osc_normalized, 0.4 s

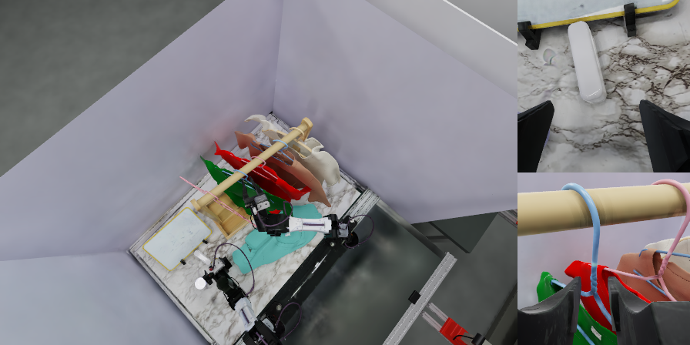R 486 -85 499, 85 -41 32, -43 -90 -2, 30. L 394 296 66, 91 -1 -41, -9 -98 -17, 90. Camera 286 58 1478, 19 -20 -96, -73 -68 0

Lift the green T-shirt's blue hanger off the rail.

[0.000, -0.002, 0.001, 0.011, 0.001, 0.005, 0.36, 0.000, 0.000, 0.000, 0.000, 0.000, 0.000, -1.00]
